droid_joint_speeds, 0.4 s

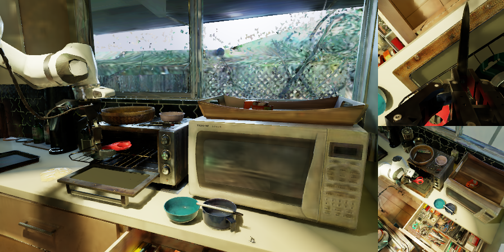R joints 0 -1 9 -113 -4 117 40, 570 75 214, 7 -5 -100, 50 87 -1, 18. Camera 25 -605 436, 86 48 -19, 48 -88 -1

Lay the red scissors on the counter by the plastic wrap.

[0.00, 0.00, 0.00, 0.00, 0.00, 0.00, 0.00, 1.00]
